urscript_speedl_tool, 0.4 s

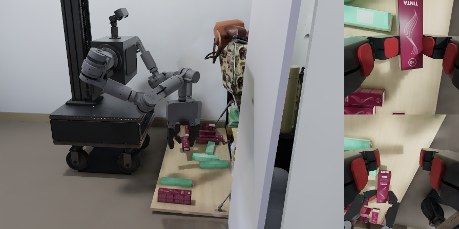R 53 799 1658, -2 100 8, -97 0 -23, 106. L 104 886 1867, -2 96 -27, -100 0 8, 11. Camera 973, 0 34 94, 100 0 0

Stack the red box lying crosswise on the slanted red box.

speedl(in_tool([-0.001, 0.000, -0.001, 0.00, 0.00, 0.00]), a=5) # right
rq_move(0) # right
speedl(in_tool([0.219, 0.113, 0.023, 0.17, 0.00, -0.46]), a=5) # left
rq_move(251) # left
